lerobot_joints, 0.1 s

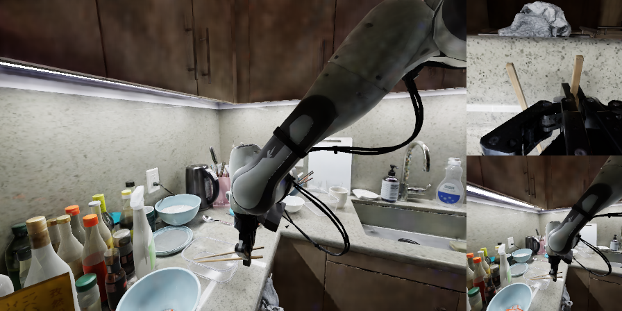R joints 10 19 2 -124 -1 143 -16, 553 122 70, -1 -1 -100, -51 86 0, 6. Camera 174 445 478, 79 -59 -18, -60 -80 -3
{"j1.pos": 10.1, "j2.pos": 19.2, "j3.pos": 2.4, "j4.pos": -123.7, "j5.pos": -0.9, "j6.pos": 143.3, "j7.pos": -16.4, "grip.pos": 7}

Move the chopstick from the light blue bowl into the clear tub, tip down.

{"j1.pos": 10.1, "j2.pos": 19.2, "j3.pos": 2.4, "j4.pos": -123.7, "j5.pos": -0.9, "j6.pos": 143.3, "j7.pos": -16.4, "grip.pos": 3}
